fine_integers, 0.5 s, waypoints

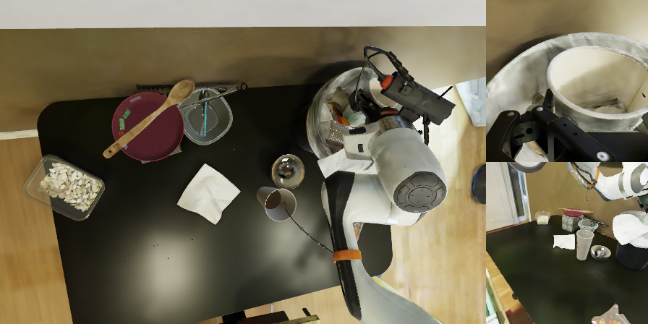R 864 -343 289, 55 -39 -74, -49 -87 9, 81. Camera 760 121 840, -6 -20 -98, -5 -98 21
86396,-34267,28902,26256,-6369,9765,8130

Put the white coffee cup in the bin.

86345,-33550,27547,26448,-6613,9583,8101
